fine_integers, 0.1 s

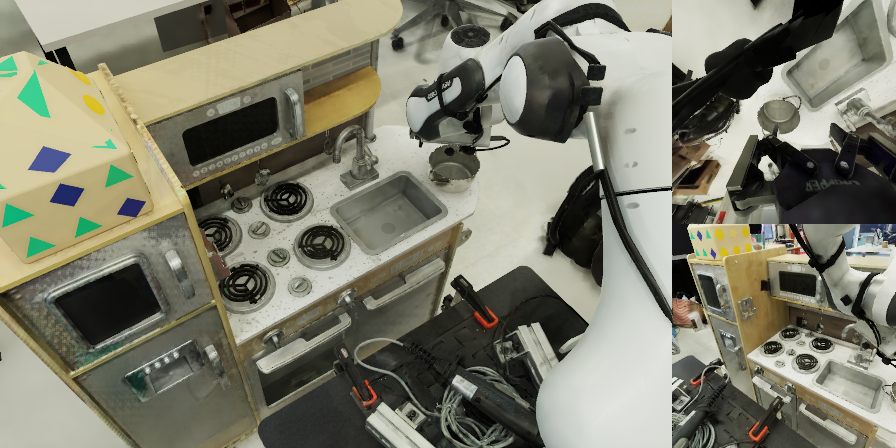R 683 -314 164, 18 -14 -97, 58 81 -1, 83. Camera 13 347 1006, 54 -31 -78, -50 -87 0
68263,-31414,16419,8886,27873,-1117,8320

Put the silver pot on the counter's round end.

68341,-31236,16511,8814,27888,-1077,8320
